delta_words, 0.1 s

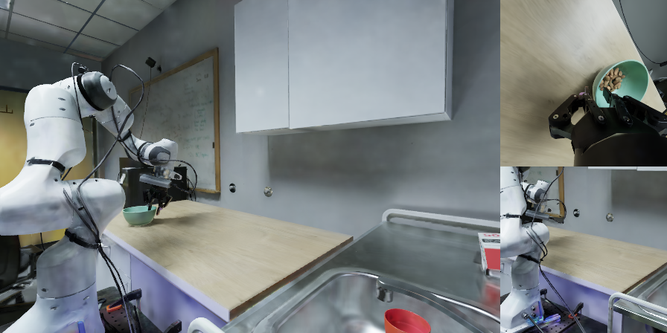R -461 253 1139, -25 97 1, -97 -25 4, 40. Camera 472, 0 4 100, 100 1 0

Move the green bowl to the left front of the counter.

R right 4 up 14 near 2 tipaway 0 open 1
